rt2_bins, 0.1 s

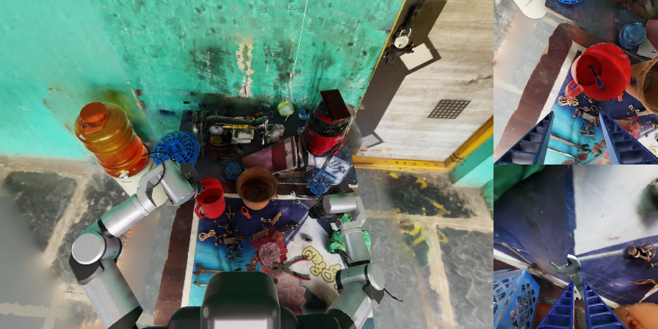R 507 -329 61, 22 13 -97, -58 81 -3, 13. L 484 172 293, 31 3 -95, 39 -91 10, 59. Camera 33 -45 1310, 50 1 -87, -1 -100 -1

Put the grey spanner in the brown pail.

0 126 138 143 123 127 139 255 128 128 128 128 128 128 108
